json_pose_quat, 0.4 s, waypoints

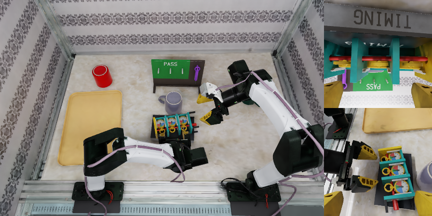R 245 -100 228, -11 82 -56, 99 6 -10, 75. L 209 1 91, 86 8 -51, -9 100 -1, 72. Camera -185 17 963, 51 3 -86, 1 -100 -3
{"right": {"position": [0.245, -0.100, 0.228], "rotation": [0.370, -0.622, -0.628, -0.286], "gripper": 0.075}, "left": {"position": [0.209, 0.001, 0.091], "rotation": [0.495, -0.043, 0.867, 0.019], "gripper": 0.072}}

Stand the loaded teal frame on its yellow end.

{"right": {"position": [0.248, -0.098, 0.228], "rotation": [0.370, -0.628, -0.627, -0.276]}, "left": {"position": [0.198, -0.003, 0.102], "rotation": [0.500, -0.039, 0.865, -0.009], "gripper": 0.073}}
